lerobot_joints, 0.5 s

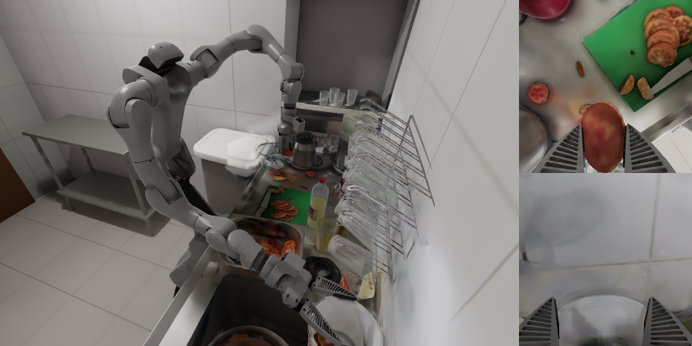R joints -62 -5 15 -84 2 -15 4, 750 -429 217, 96 -20 -20, -20 -98 0, 115. L joints -65 62 151 -113 -109 65 6, 391 339 221, 0 1 -100, -56 -83 0, 54. Camera 656 -802 878, -28 77 -56, 94 34 0
{"right_j1.pos": -61.8, "right_j2.pos": -5.4, "right_j3.pos": 15.3, "right_j4.pos": -83.9, "right_j5.pos": 2.2, "right_j6.pos": -14.6, "right_j7.pos": 4.1, "right_grip.pos": 96, "left_j1.pos": -65.4, "left_j2.pos": 62.2, "left_j3.pos": 151.2, "left_j4.pos": -112.6, "left_j5.pos": -108.6, "left_j6.pos": 65.4, "left_j7.pos": 6.3, "left_grip.pos": 45}

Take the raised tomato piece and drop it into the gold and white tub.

{"right_j1.pos": -71.3, "right_j2.pos": -3.2, "right_j3.pos": 16.0, "right_j4.pos": -97.3, "right_j5.pos": 2.8, "right_j6.pos": -19.0, "right_j7.pos": 3.8, "right_grip.pos": 96, "left_j1.pos": -67.2, "left_j2.pos": 59.9, "left_j3.pos": 154.3, "left_j4.pos": -112.5, "left_j5.pos": -109.0, "left_j6.pos": 63.1, "left_j7.pos": 4.9, "left_grip.pos": 43}
